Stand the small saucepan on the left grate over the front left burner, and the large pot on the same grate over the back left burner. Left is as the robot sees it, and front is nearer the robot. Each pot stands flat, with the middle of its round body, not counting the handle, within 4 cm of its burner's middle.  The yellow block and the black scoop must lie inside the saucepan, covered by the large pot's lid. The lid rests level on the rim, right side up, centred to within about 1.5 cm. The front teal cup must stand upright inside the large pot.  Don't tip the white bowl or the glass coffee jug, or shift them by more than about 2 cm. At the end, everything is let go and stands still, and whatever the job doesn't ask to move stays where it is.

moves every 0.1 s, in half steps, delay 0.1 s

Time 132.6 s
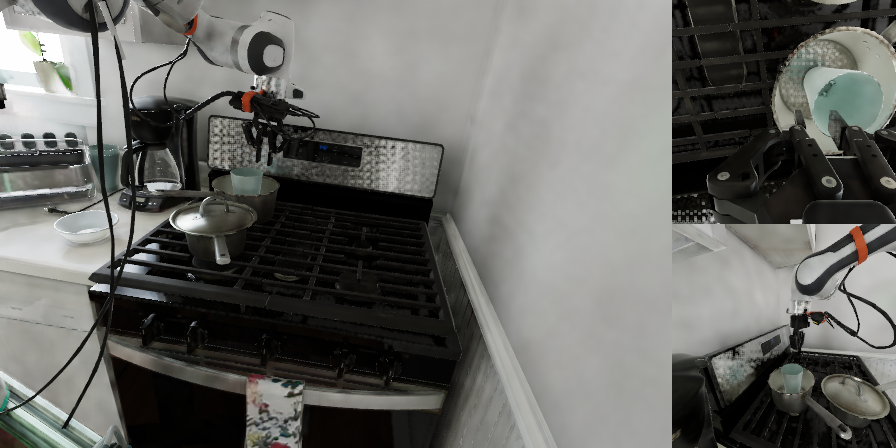C525 R455567488491599506403490520030e409484377

R504460467501502505500
R494490482501502505500
R490506494501502505500
R489510496501502505500
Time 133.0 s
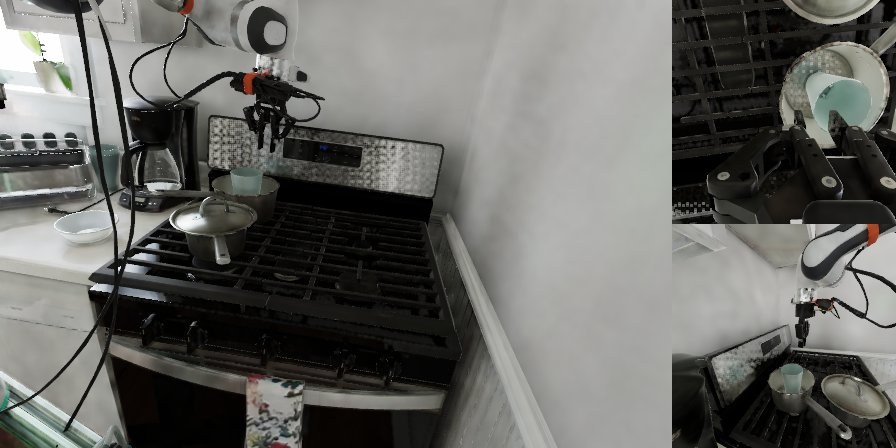C525 R457559484491599506403490520030e407481374

R490510497501502505500
R493508496
R498504496
hold
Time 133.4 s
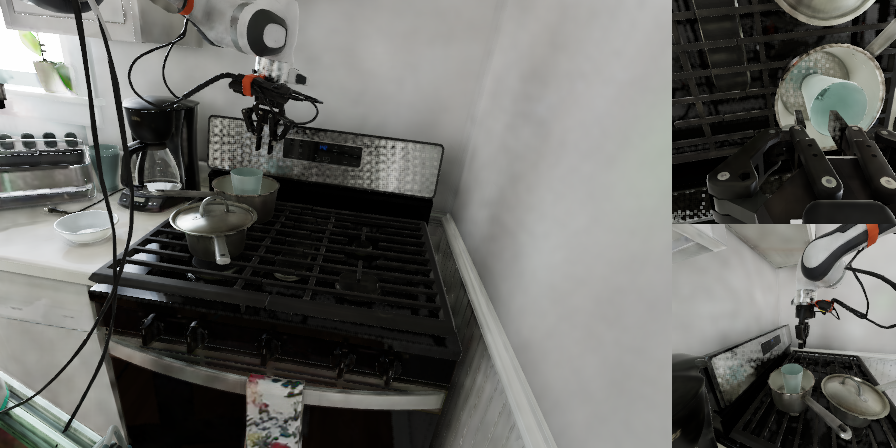C525 R456560484489599506403488521030e407481374

hold
hold
hold
hold
hold
